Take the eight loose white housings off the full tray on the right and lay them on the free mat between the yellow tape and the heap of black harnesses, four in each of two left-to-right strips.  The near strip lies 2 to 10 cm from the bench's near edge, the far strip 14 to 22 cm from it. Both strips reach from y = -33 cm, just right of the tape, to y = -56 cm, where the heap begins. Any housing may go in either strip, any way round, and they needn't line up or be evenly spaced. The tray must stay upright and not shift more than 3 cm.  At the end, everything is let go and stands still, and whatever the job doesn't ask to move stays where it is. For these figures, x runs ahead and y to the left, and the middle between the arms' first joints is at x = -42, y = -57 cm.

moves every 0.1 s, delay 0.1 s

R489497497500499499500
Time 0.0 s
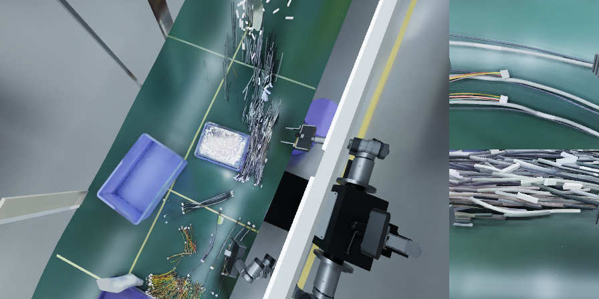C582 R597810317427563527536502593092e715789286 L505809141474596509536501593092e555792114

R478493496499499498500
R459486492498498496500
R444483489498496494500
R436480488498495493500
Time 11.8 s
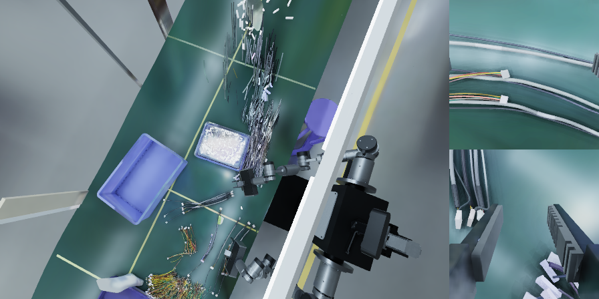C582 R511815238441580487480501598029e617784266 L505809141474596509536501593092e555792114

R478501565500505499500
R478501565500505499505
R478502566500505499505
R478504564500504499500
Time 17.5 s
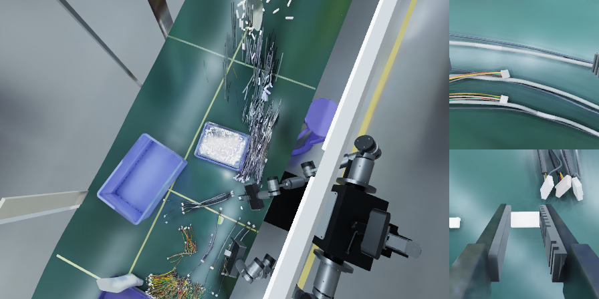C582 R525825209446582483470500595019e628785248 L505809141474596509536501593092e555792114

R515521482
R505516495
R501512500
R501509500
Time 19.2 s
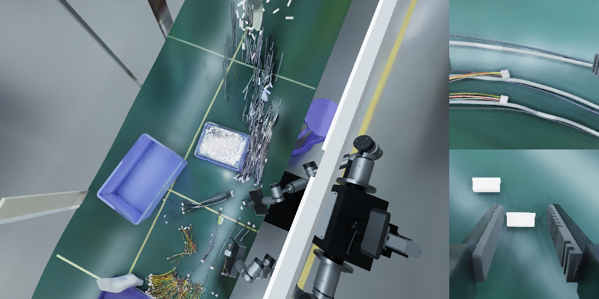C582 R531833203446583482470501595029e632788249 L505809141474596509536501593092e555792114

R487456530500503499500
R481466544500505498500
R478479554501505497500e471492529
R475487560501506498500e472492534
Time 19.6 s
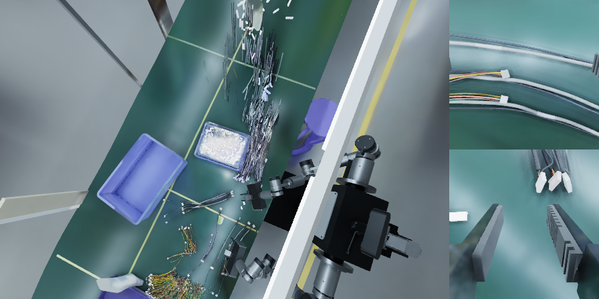C582 R525818217448584485475502597029e624784253 L505809141474596509536501593092e555792114

R475492561501506498500
R475497561501506497500
R475498562501507497500
R476500560500507497495
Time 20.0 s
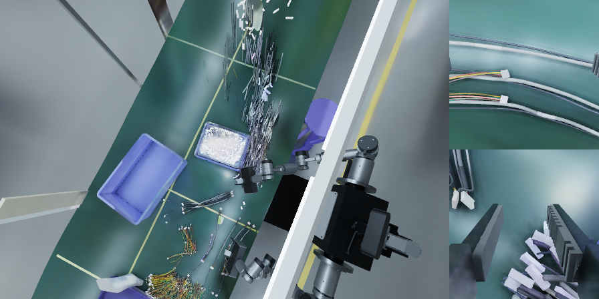C582 R515815239450586490483501598029e614781264 L505809141474596509536501593092e555792114

R475502562500506497495
R474503561501506498500
R474503562501506498500
R477506558500504498500
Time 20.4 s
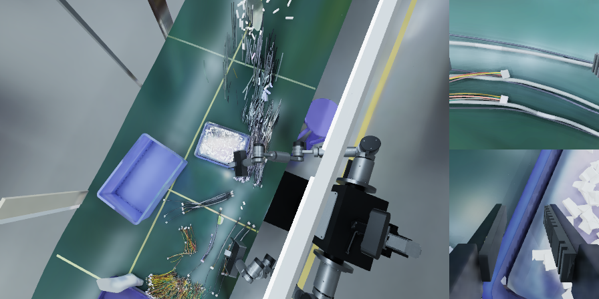C582 R505817265453588496492501600025e606775277 L505809141474596509536501593092e555792114

R477507557500503499500
R482509543
R487509530500502500500
R494509514
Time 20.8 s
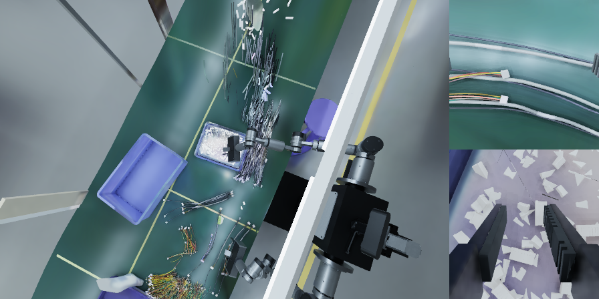C582 R495821290455589499498500600024e599765289 L505809141474596509536501593092e555792114

R498507504
R500508500
R500508500
R500505500e500500494
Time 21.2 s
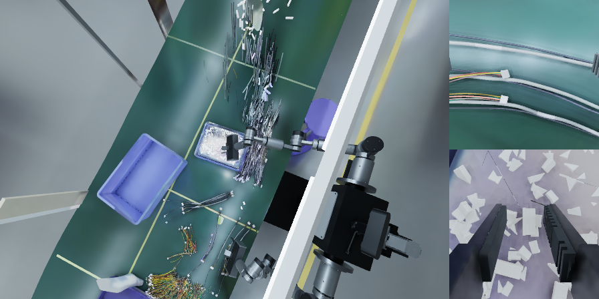C582 R493824291455589499498500600024e599764290 L505809141474596509536501593092e555792114

Re499499495
hold
hold
hold
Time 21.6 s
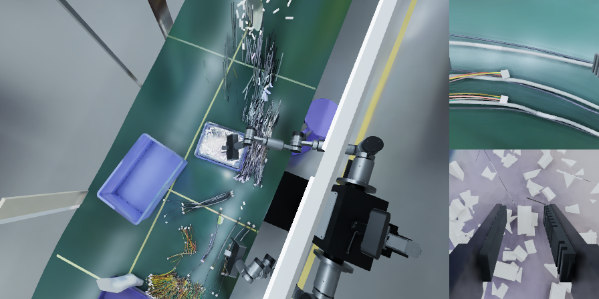C582 R494825292455589499499501600024e599764289 L505809141474596509536501593092e555792114

hold
R500502500
R500504500
R500505500
R500504500
hold
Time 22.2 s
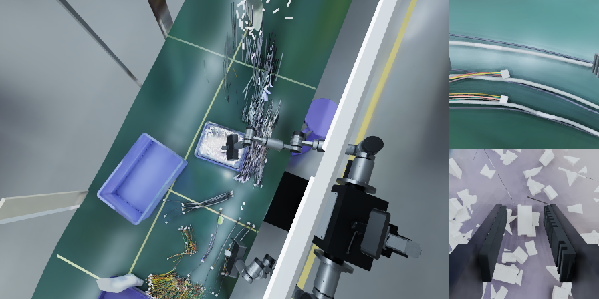C582 R493826292455589499499501600024e599764289 L505809141474596509536501593092e555792114

hold
R500500500500500500475
R500500500500500500475
R500500499500500500485
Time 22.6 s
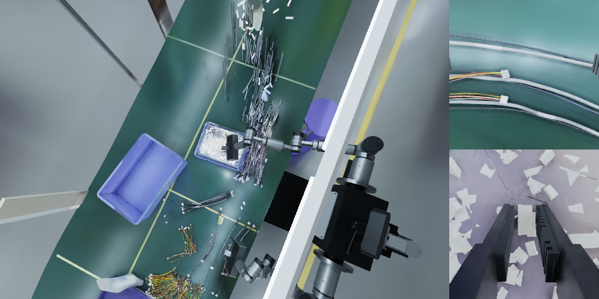C582 R493826292455589499499501600011e599764289 L505809141474596509536501593092e555792114

R500500500500500500493
R500501500500500500493
R500500500500500500493
R500496500
R500493500
R500488500
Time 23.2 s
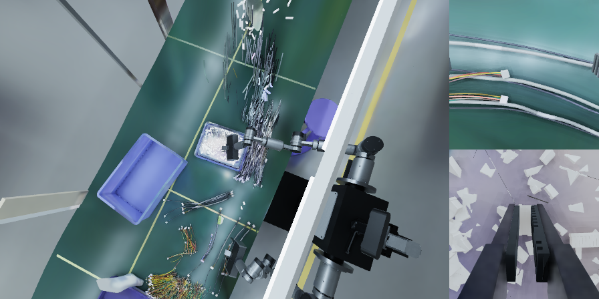C582 R494826292455589499499501600008e599764289 L505809141474596509536501593092e555792114

R500484500
R500490500
R500497500
hold
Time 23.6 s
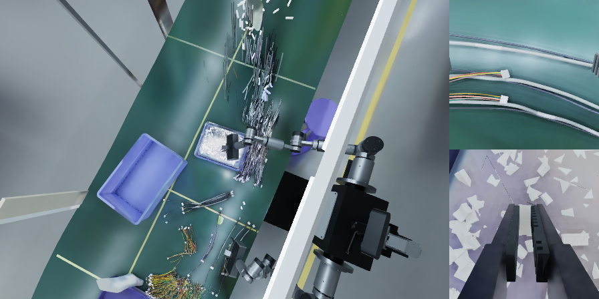C582 R493821292455589499498500600008e598763289 L505809141474596509536501593092e555792114

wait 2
R499497489500499500493
R498494477
R499493458500497500493
R500493444500495500493
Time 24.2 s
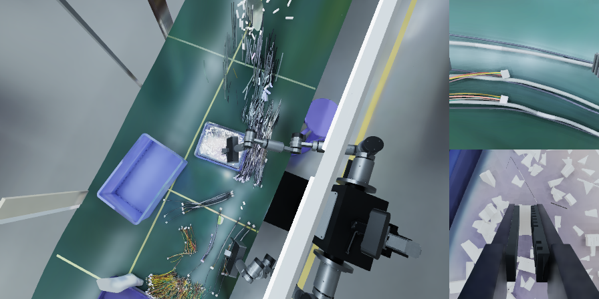C582 R493820285455589498497501600008e598763285 L505809141474596509536501593092e555792114

R505495438500494500493
R509496435500494500493
R515499437500493500493
R521501436500492500493
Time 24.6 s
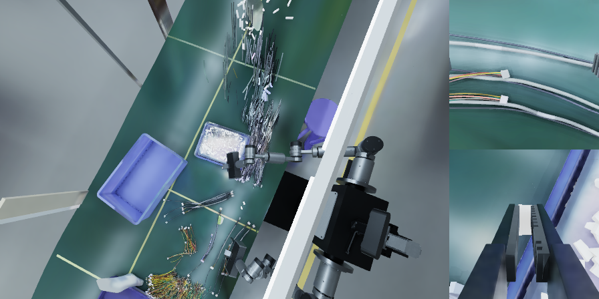C582 R496818259455589494488501599008e600764273 L505809141474596509536501593092e555792114

R528502441500493500493e519517464
R534504443500493500493e524520464
R540508447500493500493
R544510450500493500493
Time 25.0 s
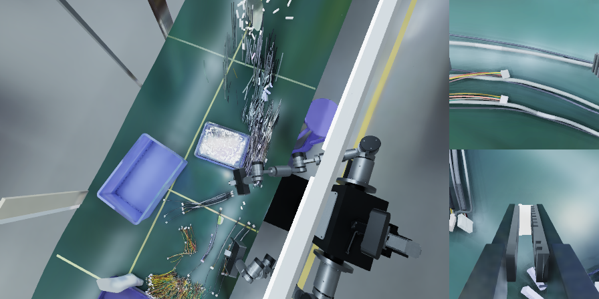C582 R509819234456589489478501598008e608772259 L505809141474596509536501593092e555792114

R548514453500494499493
R549517456500495499493
R540524467
R532529475499498500493e528521498
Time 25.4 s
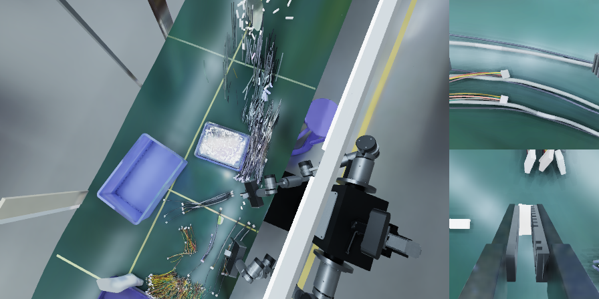C582 R528825215457589486470501595008e622782249 L505809141474596509536501593092e555792114

R518523487e514515507
R506517497
R500511500
R501509500
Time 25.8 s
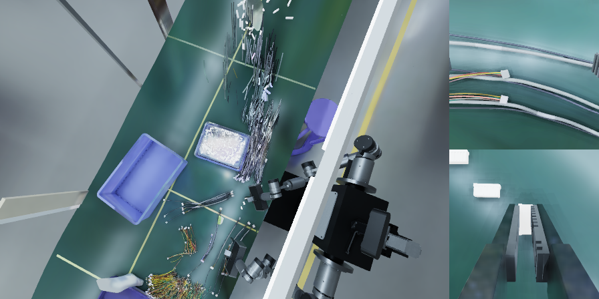C582 R535833211457589485469501595008e629787249 L505809141474596509536501593092e555792114

R500504500500500500514
R500501500500500500512
R500500500500500500507
hold
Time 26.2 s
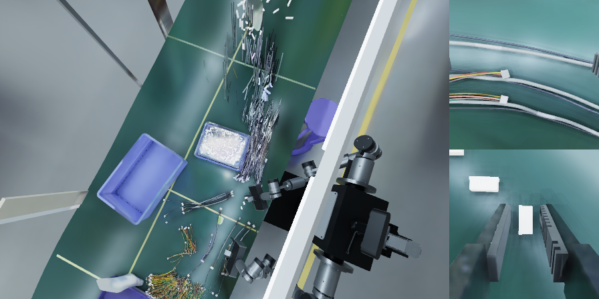C582 R535835211457589485469501595020e629787249 L505809141474596509536501593092e555792114

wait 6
R499488501
R499477502500501500500
R492465517500503500500
R487457531500504500500
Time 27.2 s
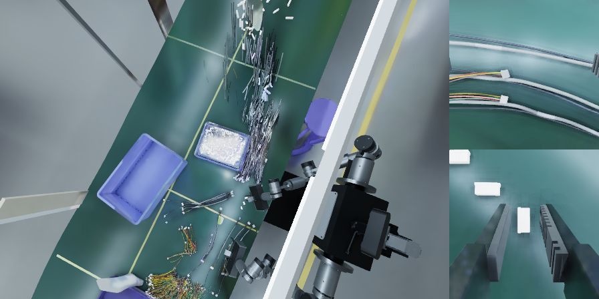C582 R535829212458589485470501595020e627786250 L505809141474596509536501593092e555792114

R480465546500504501500e474492526
R476478556500504500500e474494534
R475488563501505500506
R474492562501506500506
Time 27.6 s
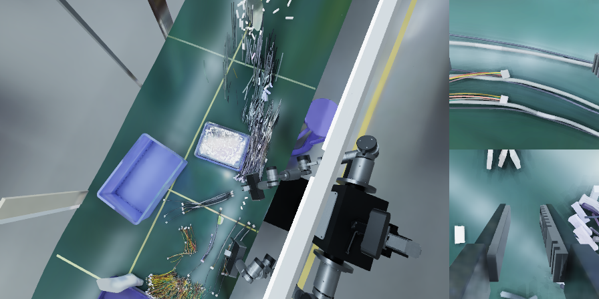C582 R526816232456589488476501597021e617782259 L505809141474596509536501593092e555792114

R475497561500506500506
R475499562500506501500
R475500561500506501505
R475502561500505500500
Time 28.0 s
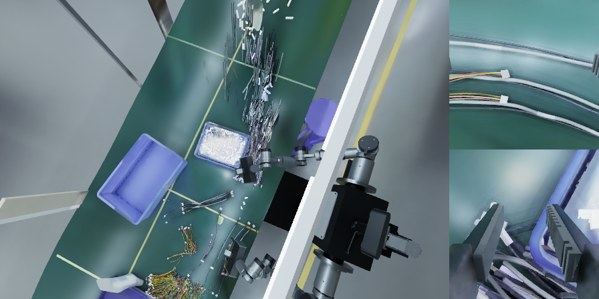C582 R515816258456589492485501599029e611779272 L505809141474596509536501593092e555792114

R475503563500505500500
R475503562500505500500
R475506561500504500500
R475507560500503500500
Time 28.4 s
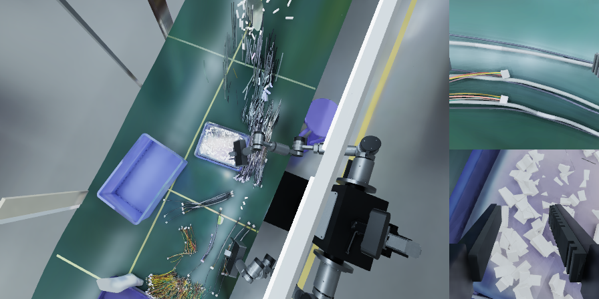C582 R504818284456589495491501600031e605773286 L505809141474596509536501593092e555792114

R482509546
R488511531500502500500
R493509516
R499509504
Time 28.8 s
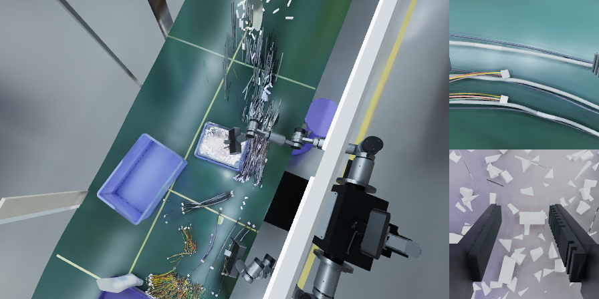C582 R497822301455589497494501600031e601766295 L505809141474596509536501593092e555792114

R500508500
R500508500
R500505500
Re500501495
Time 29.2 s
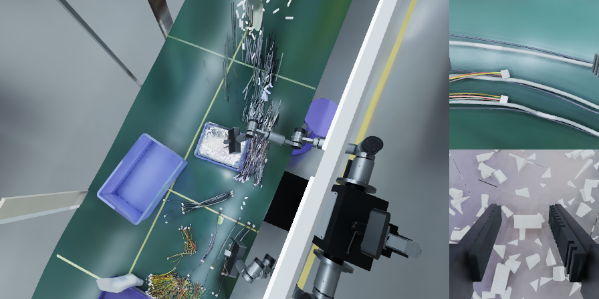C582 R497825302455589497495501600031e601766295 L505809141474596509536501593092e555792114

Re500500495
hold
hold
hold
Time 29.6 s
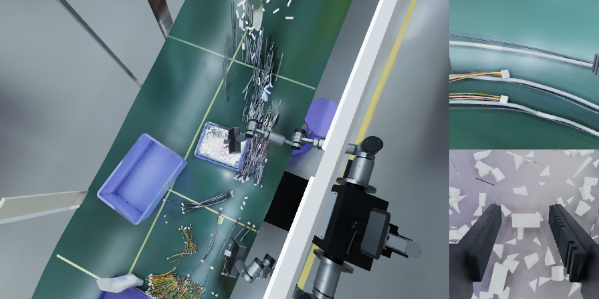C582 R497825302455589497495501600031e601766294 L505809141474596509536501593092e555792114

R501502500
R501504500
R500504500
R500503500
R500502500
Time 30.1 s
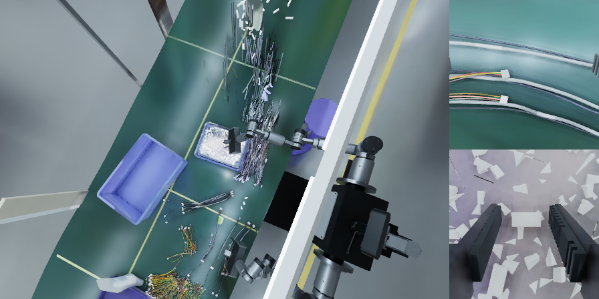C582 R497826302455589497495501600031e601766294 L505809141474596509536501593092e555792114

hold
R500500500500500500468
R500500501500500500468
R500500501501500500478
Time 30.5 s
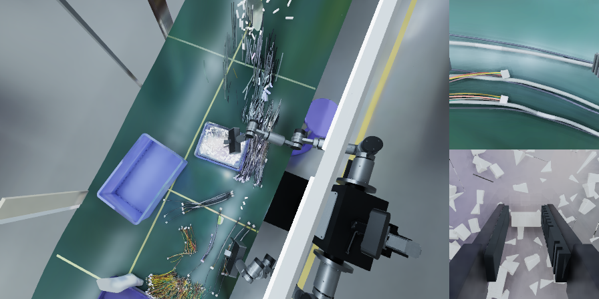C582 R497827302455589497495501600020e601767294 L505809141474596509536501593092e555792114

R500500500501500500482
R500500500500500500482
R500500500500500500482
R500497500
R500493500
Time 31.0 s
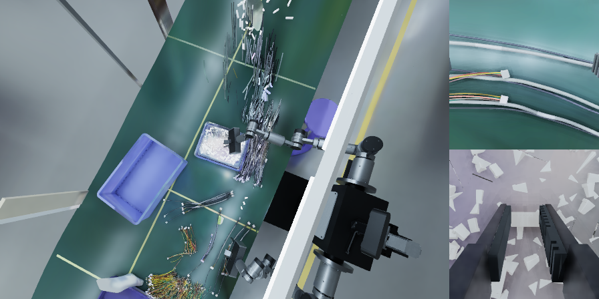C582 R497827302455589497495501600019e601767294 L505809141474596509536501593092e555792114

R500488500
R500484500
R500490500
R499497500
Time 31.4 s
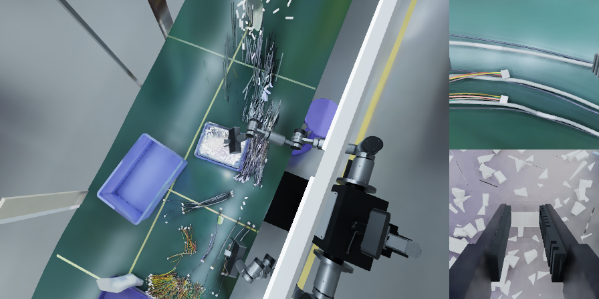C582 R497822302455589497495501600019e601766294 L505809141474596509536501593092e555792114

hold
hold
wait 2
R497497489500499500490
R494494479
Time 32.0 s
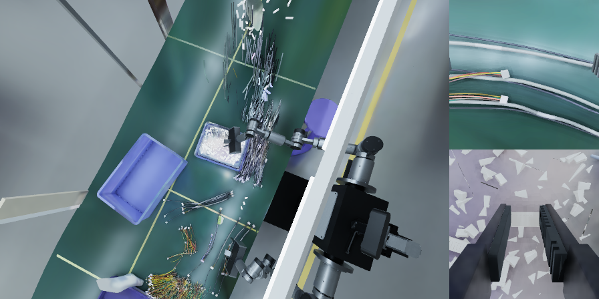C582 R497822301455589497495501600019e600765293 L505809141474596509536501593092e555792114

R489493461500498500490
R485493447500496500490
R486494438500495500490
R489496436500495500490
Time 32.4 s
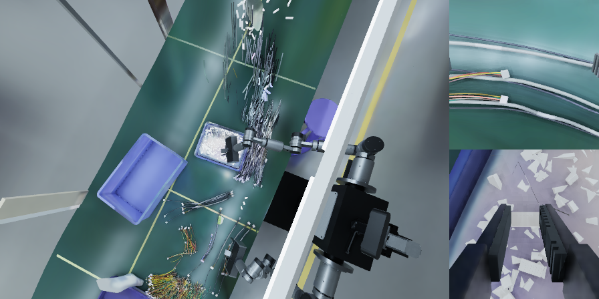C582 R492819283456589495491501600019e597760286 L505809141474596509536501593092e555792114

R497497435500495500490
R503498436500494500490
R516501438500494500490
R527502441500494500490
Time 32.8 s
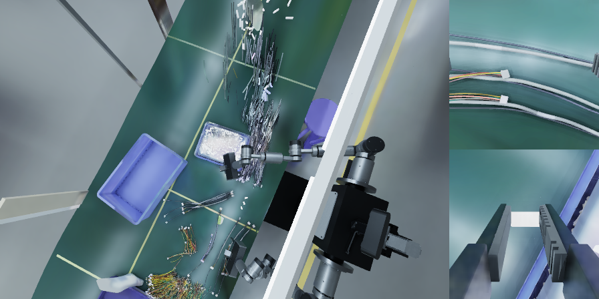C582 R492817256456589491483501599019e596758273 L505809141474596509536501593092e555792114

R537504449500494500490
R546506453500494500490e534538463
R550506460500495501490e539537466
R554511464500496499490
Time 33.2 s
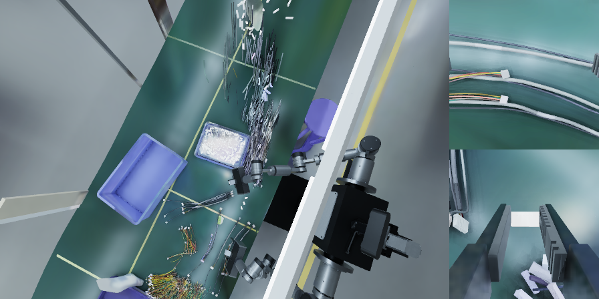C582 R509819235456589488475501597019e608772259 L505809141474596509536501593092e555792114

R556515468500496499490
R556518471499496500490
R546524477
R535529484e532521500
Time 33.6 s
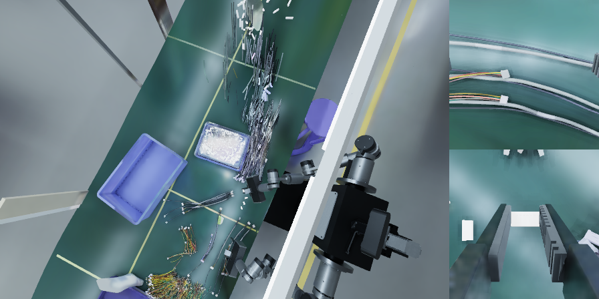C582 R532825222457589485470501595019e626785250 L505809141474596509536501593092e555792114

R520523492e518514506
R507516498
R501510500
R500509500
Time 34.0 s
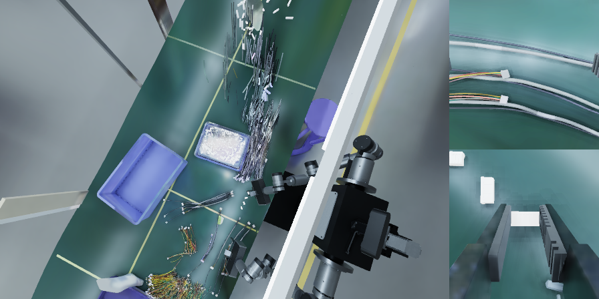C582 R539833219457589485469501595019e634790250 L505809141474596509536501593092e555792114

R500505500500500500514
R500501500501500500511
R500500500500500500506
hold
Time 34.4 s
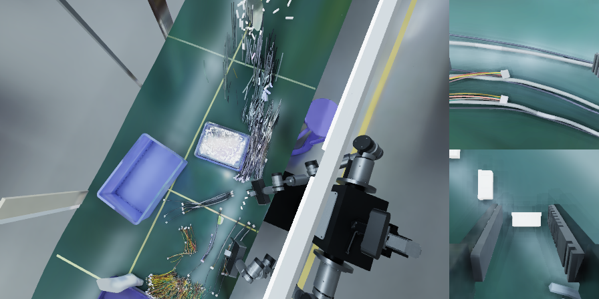C582 R539835219457589485469501595029e635791250 L505809141474596509536501593092e555792114

hold
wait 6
R500489501500501500500
R499478501500502500500
R493465512500505500500
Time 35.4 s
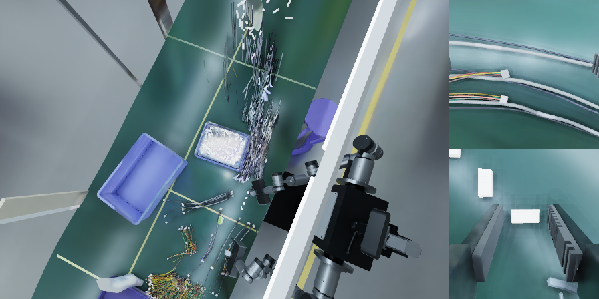C582 R539833220457589486470501595029e634790251 L505809141474596509536501593092e555792114

R487456524501508499500
R478464539501510499500e468486517
R474476549500510500500e469489526
R472487555500512500500
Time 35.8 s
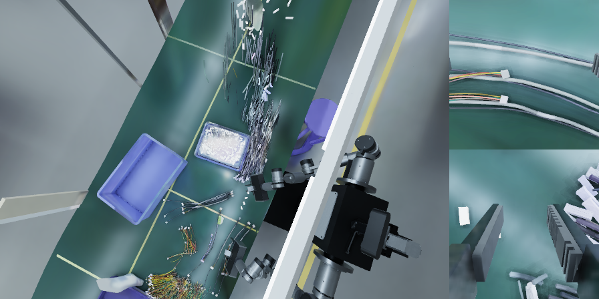C582 R532818232457590491482501598029e623785253 L505809141474596509536501593092e555792114

R471493556500513499500
R470498557500513499504
R470500557500513500500
R470503558500512500500
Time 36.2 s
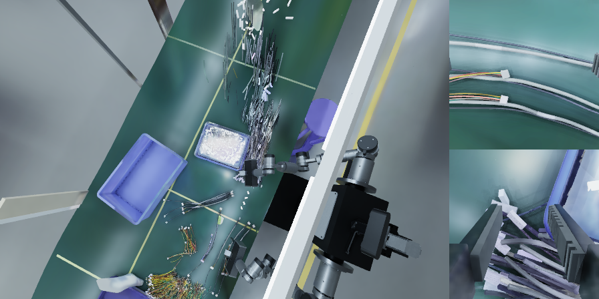C582 R520816255457590499500501600031e613780264 L505809141474596509536501593092e555792114

R471505556500512499500
R472506555500510499500
R473507552501508500500
R480510540500506500500
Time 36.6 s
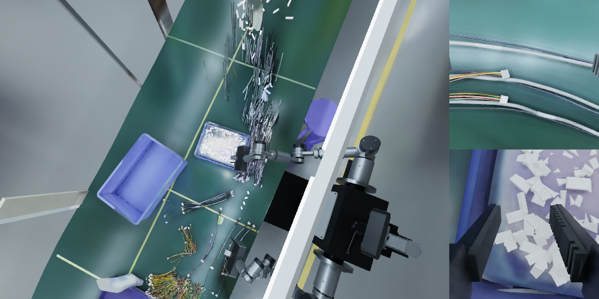C582 R507819279459591506517501599032e605774275 L505809141474596509536501593092e555792114

R488511524500504500500
R494510511
R498507503
R500507500
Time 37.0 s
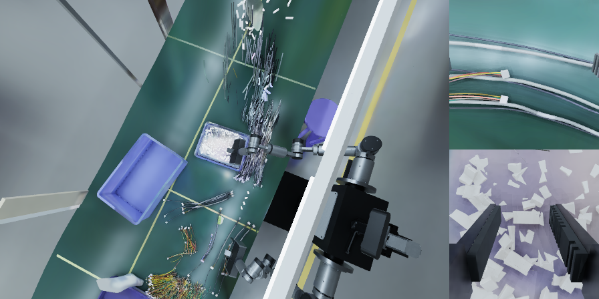C582 R503823289459591509522500598032e602770280 L505809141474596509536501593092e555792114

R500508500
R500505500
hold
hold
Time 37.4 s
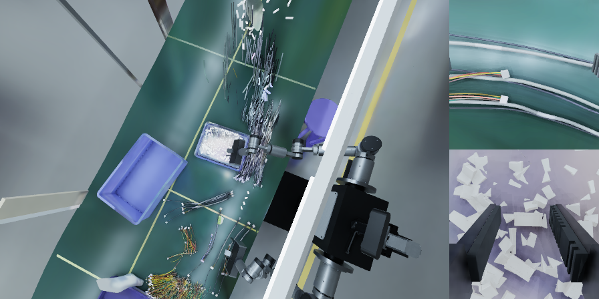C582 R502825288459591509522501598032e603770280 L505809141474596509536501593092e555792114

hold
R500502501
R500505502
R500505501
R500503500
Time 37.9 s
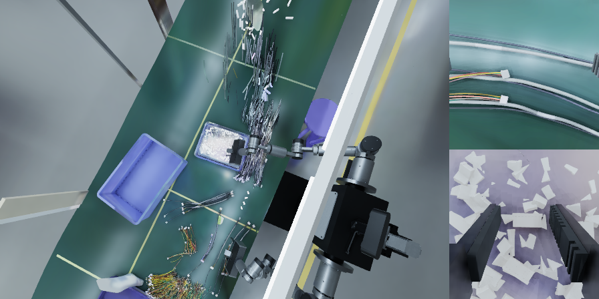C582 R502826289459591509522500598032e603771280 L505809141474596509536501593092e555792114

hold
hold
R500501500500500500467
R500500500500500500467
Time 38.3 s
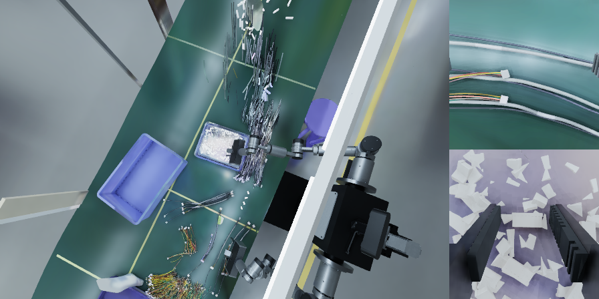C582 R502826289459591509522500598032e603771280 L505809141474596509536501593092e555792114

R500500500500500500478
R500501500500500500482
R500500500500500500482
R500500500500500500482
R500497500
R500493500
R500488500
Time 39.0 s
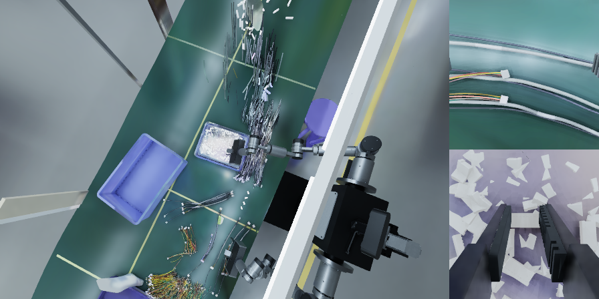C582 R502826288459591509522501598019e603771280 L505809141474596509536501593092e555792114

R500484500
R500490500
R500497501
hold
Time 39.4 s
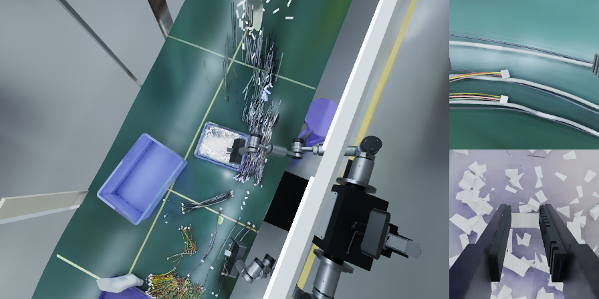C582 R502822289459591509522500597019e602770280 L505809141474596509536501593092e555792114

hold
R499498488500499500490
R497495477500498500490
R496494459500495500490
R495493444500493500490
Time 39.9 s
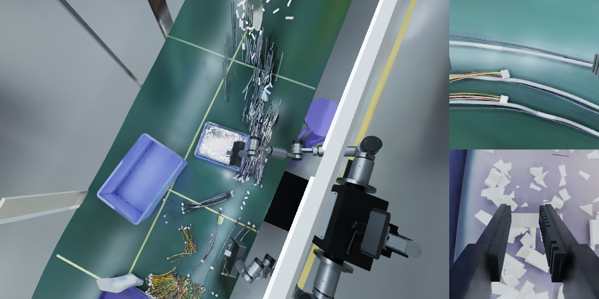C582 R502820282459591508520501598019e602768277 L505809141474596509536501593092e555792114

R498495437500492500490
R501496435500491500490
R506497434500489500490
R509498434500488500490
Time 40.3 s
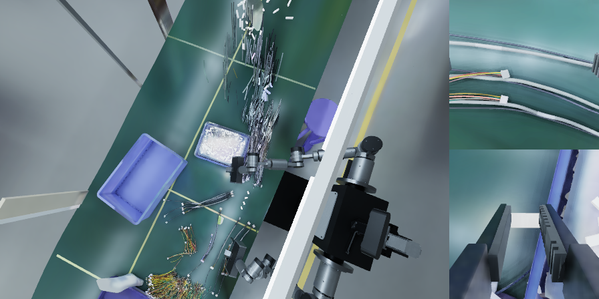C582 R502818255459591502507501600019e601765266 L505809141474596509536501593092e555792114

R515500435500488500490
R521501437500487500490
R528502440500487500490
R532503442500487500490
